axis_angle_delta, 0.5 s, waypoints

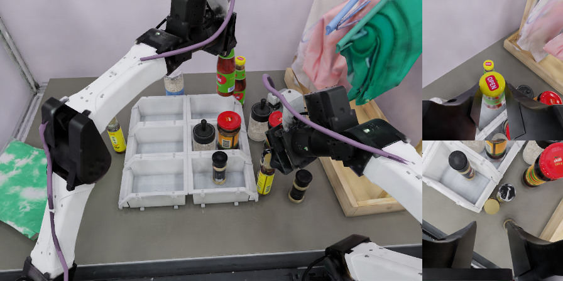R 233 -196 186, 59 38 -71, 55 -84 0, 50. L 512 -95 319, 76 -60 -25, -62 -79 0, 32. Camera -197 -7 765, 64 -4 -76, -6 -100 0

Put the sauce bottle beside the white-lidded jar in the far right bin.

right position: 0.7 0.3 -1.2; rotation: 0.00 0.00 -1.00 0.4; gripper: 5.9
left position: -0.3 0.2 -3.6; rotation: 0.07 0.14 -0.99 0.2; gripper: 0.0
